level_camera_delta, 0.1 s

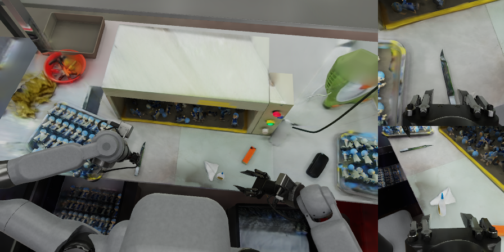R 200 1025 216, -61 70 36, 50 0 86, 55. L -206 1051 307, 8 98 18, 92 -1 -39, 44. Camera 1124, 1 92 39, 100 -1 0

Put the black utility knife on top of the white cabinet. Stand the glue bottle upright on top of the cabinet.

R497502500500500500499 L503501498499501501499
